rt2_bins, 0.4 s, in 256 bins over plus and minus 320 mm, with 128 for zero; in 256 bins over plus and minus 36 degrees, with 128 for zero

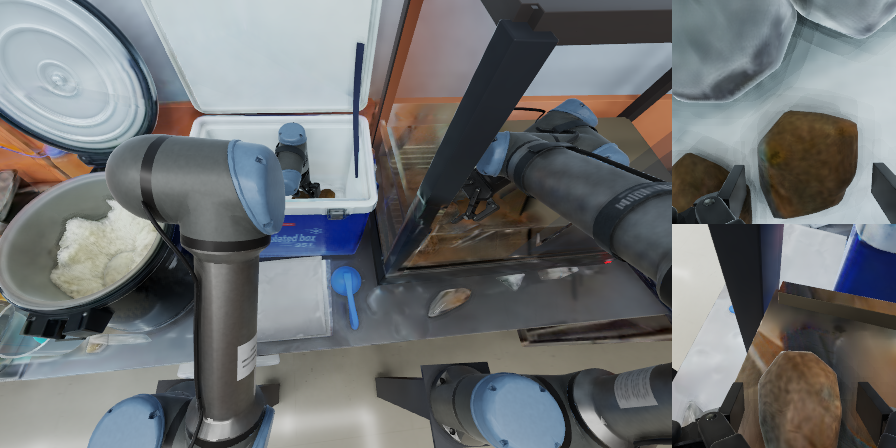R 428 -313 331, -20 61 -77, 94 34 2, 76. L 655 73 67, 0 0 -100, 43 90 0, 81. Camera 71 -1 942, 47 -5 -88, -5 -100 3

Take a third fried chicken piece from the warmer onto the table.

0 127 131 125 128 128 128 33 128 128 128 128 128 128 18
